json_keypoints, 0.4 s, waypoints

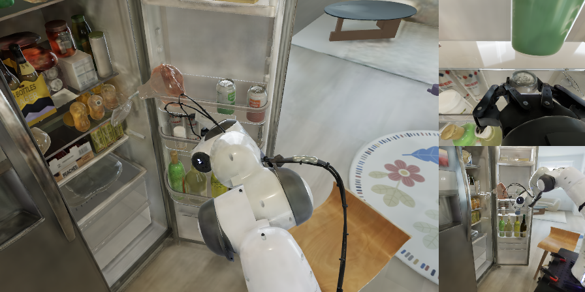R 756 -441 991, 56 -75 -35, -80 -60 0, 67. Camera 25 220 1781, 56 -49 -67, -65 -76 0
{"arm": {"points": [688.8, -350.4, 1032.9, 790.8, -414.7, 991.0, 720.9, -466.6, 991.0]}}

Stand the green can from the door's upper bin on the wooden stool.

{"arm": {"points": [633.2, -273.1, 1054.1, 742.2, -333.2, 1011.5, 654.6, -395.8, 1011.7]}}
